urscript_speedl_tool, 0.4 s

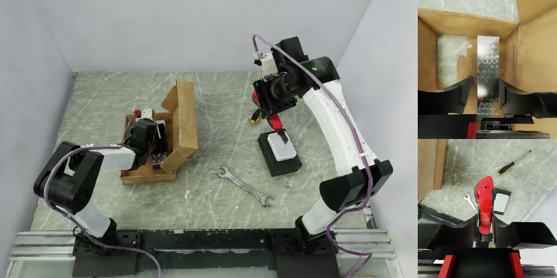R 182 671 504, -21 88 42, 89 0 46, 34. L -185 926 542, 5 66 75, 98 -17 9, 66. Camera 958, 1 85 52, 100 -1 0

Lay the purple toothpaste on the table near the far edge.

speedl(in_tool([0.000, 0.000, 0.000, 0.00, 0.00, 0.00]), a=5) # right
rq_move(255) # right
speedl(in_tool([0.002, 0.002, 0.002, 0.00, 0.01, 0.00]), a=5) # left
rq_move(170) # left
